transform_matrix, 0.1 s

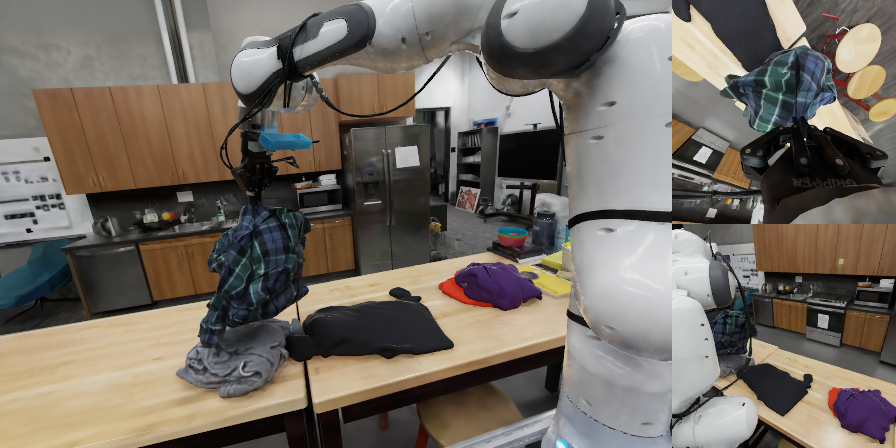R 489 462 470, 18 19 -96, -70 72 1, 10. Camera -208 434 566, 94 -23 -26, -26 -96 -9
matrix: -0.694 -0.696 0.184 0.489 -0.670 0.718 0.188 0.462 -0.263 0.007 -0.965 0.470; gripper: 0.010

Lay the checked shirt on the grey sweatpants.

matrix: -0.692 -0.685 0.226 0.508 -0.650 0.728 0.217 0.481 -0.313 0.004 -0.950 0.430; gripper: 0.001
